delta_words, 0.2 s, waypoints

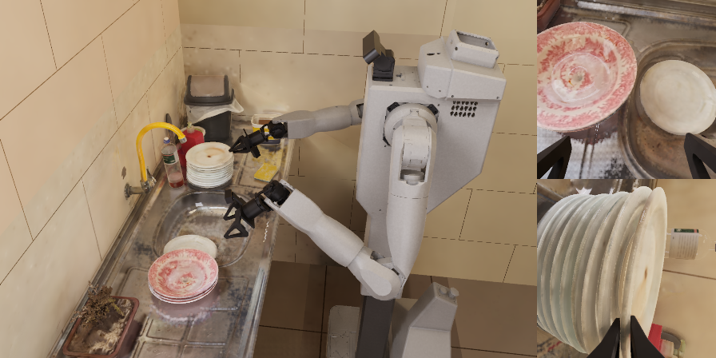R -155 1183 1940, -89 39 -23, -37 -92 -10, 8. L -137 1144 1391, -77 63 -4, -6 -1 100, 89. Base. Head 0 44. Camera 1315, 0 56 83, 100 0 0

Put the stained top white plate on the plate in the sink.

R right 4 up 19 near 1 tipnear 1 tipleft 3 close 8 L right 0 B500500500
